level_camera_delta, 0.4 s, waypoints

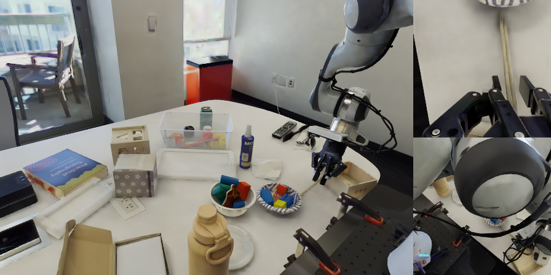R 424 597 801, -36 86 -37, -46 18 87, 29. Camera 644, 1 48 88, 100 -3 0

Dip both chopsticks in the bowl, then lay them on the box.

R500500500500500500471
